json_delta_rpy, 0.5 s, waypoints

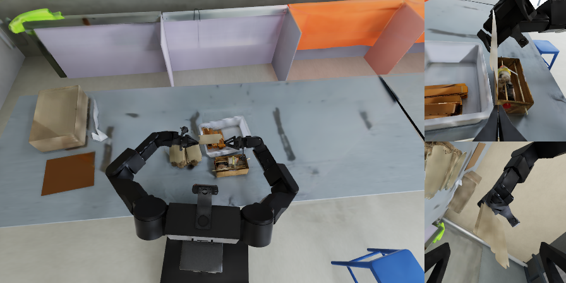R 473 -85 227, -14 99 -1, -59 -7 81, 94. L 469 84 220, 8 -95 -31, -98 -14 17, 0. Camera -170 -38 1333, 51 3 -86, 6 -100 1

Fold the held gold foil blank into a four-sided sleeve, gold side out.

{"right": {"position": {"x": 4.0, "y": 3.6, "z": -0.7}, "rotation": {"roll": 0.3, "pitch": 0.2, "yaw": 0.1}}, "left": {"position": {"x": -0.9, "y": -1.6, "z": -6.0}, "rotation": {"roll": 0.9, "pitch": 0.4, "yaw": -0.4}}}
